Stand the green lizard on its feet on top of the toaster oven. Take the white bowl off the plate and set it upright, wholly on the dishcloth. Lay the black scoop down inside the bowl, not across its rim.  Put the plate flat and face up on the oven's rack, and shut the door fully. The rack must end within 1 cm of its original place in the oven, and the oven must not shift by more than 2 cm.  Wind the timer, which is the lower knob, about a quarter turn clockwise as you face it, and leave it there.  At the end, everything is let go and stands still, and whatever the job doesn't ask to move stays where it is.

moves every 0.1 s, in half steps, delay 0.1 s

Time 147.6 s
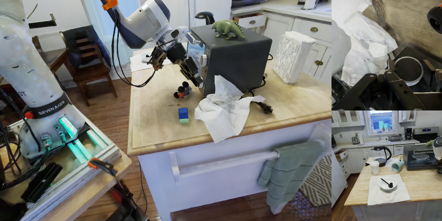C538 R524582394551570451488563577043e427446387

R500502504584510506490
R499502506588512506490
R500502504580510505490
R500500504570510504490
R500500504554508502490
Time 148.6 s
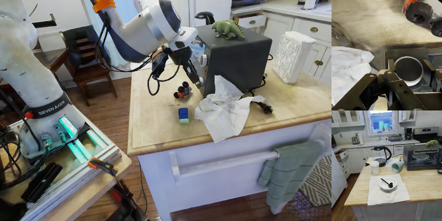C538 R524583395545589504494498600043e430445375

hold
R500500500506502501517
R500500500504502500517
R500500500504502500517
R498502500502500500511
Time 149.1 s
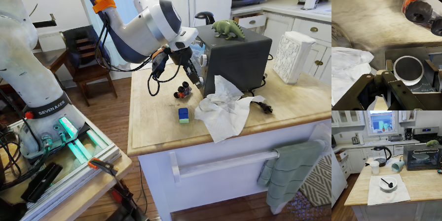C538 R524582395545589506495496600053e430445374

R496504500
R496504500
hold
hold
hold
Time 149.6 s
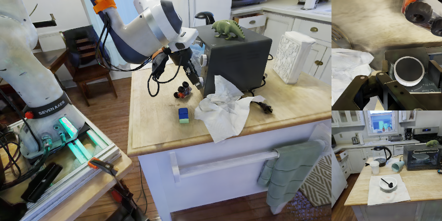C538 R524583395545589506495495600060e431445374

hold
hold
hold
R484484500
R470468499502500496500
R446436496505498493500
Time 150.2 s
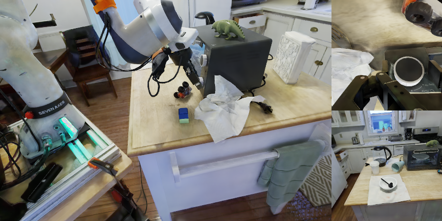C538 R524583395545589507495495600060e430445374

R422404493507498489500
R419394490510498487500
R421394491510500485500
R438424493507500489500
R456454495505502493500
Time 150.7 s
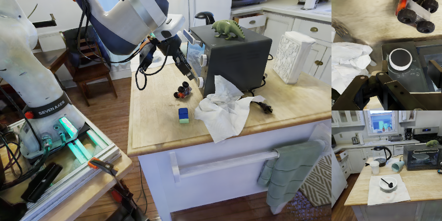C538 R515570394549586512492491599060e418439369

R470476497
R480490500
R486494498
R490494501
R492492501
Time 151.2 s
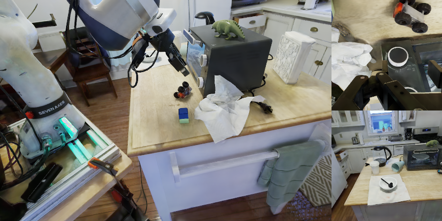C538 R512566394550585513492489599060e412437367

R494492501
R496494502
hold
hold
hold
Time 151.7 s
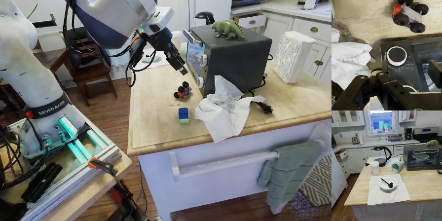C538 R510565394551585514492489599060e410437366

R504504498
R504504498
R504502498
R504502500
R506500501
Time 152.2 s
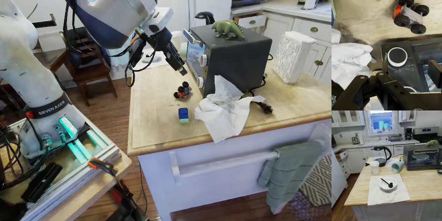C538 R510565394551585513493489599060e410437366

R506500501
R506500501
R504502500
hold
R502504500
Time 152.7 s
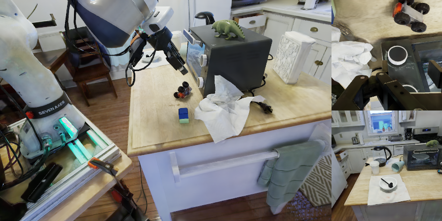C538 R511565393552585513493490599060e410437366

R500504500
R500504502
R500504502
hold
hold
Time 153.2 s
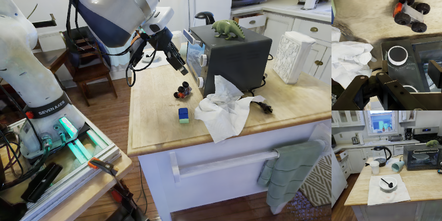C538 R511565394551585512493490599060e410437367

hold
hold
hold
hold
hold
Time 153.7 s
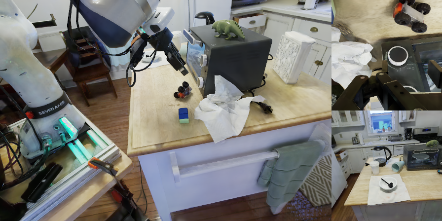C538 R511565394551585512493490599060e411437367

hold
hold
hold
hold
hold
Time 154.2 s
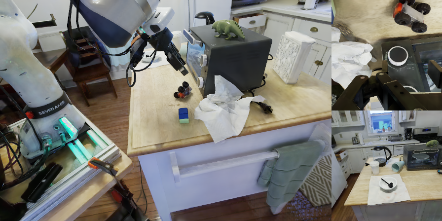C538 R511565394551585512493490599060e411437367

hold
hold
hold
hold
hold
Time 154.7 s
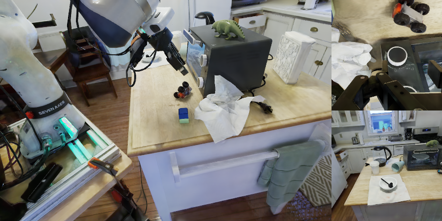C538 R511565394551585513493490599060e411437367

done
